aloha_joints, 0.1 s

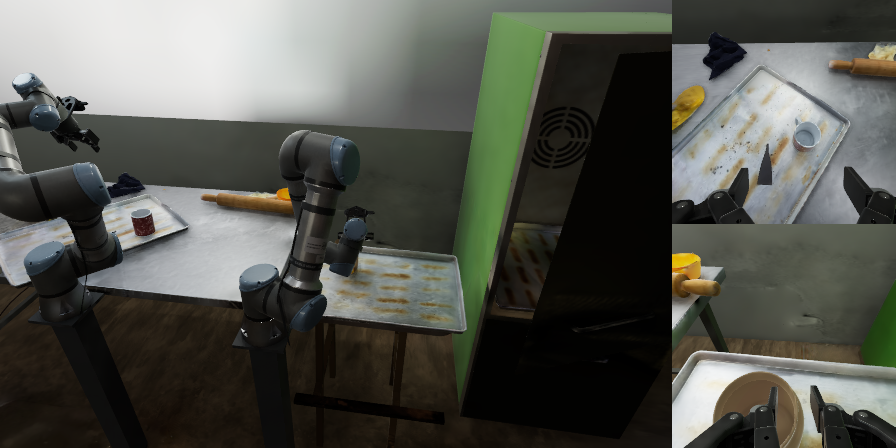R joints -114 -115 -142 35 113 -20, 459 -588 92, 78 7 -62, 9 -100 1, 34. L joints -45 -53 -110 -85 70 40, 377 409 433, 48 1 -88, 1 -100 0, 88. Camera -880 -711 965, 85 13 -52, 15 -99 0
[-0.783, -0.931, -1.924, -1.482, 1.226, 0.706, 1.00, -1.995, -2.007, -2.485, 0.615, 1.966, -0.345, 0.39]

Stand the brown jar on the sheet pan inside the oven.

[-0.783, -0.931, -1.924, -1.482, 1.226, 0.706, 1.00, -1.984, -2.103, -2.470, 0.697, 1.958, -0.337, 0.39]
